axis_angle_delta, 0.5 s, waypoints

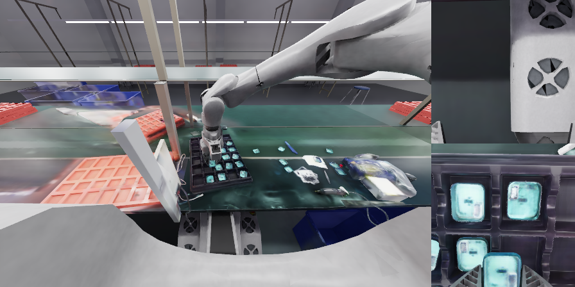R 205 46 89, 15 3 -99, -21 98 -1, 35. L -176 288 -242, 37 0 -93, 0 -100 0, 118. Base. Camera -229 24 564, 78 0 -63, 0 -100 0

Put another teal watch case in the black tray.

right position: -0.3 1.7 -1.2; rotation: 0.38 0.42 -0.82 0.7; gripper: 3.1
left position: 0.0 0.0 0.0
base: 0.0 0.0 0.0
